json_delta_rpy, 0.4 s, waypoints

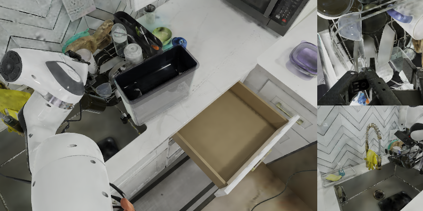R 680 311 467, 58 -10 -81, 66 64 40, 46. Camera 253 -13 1118, 44 7 -89, 16 -99 0

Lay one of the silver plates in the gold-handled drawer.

{"arm": {"position": {"x": 40.0, "y": 11.6, "z": -34.2}, "rotation": {"roll": 1.5, "pitch": -0.5, "yaw": -0.2}}}
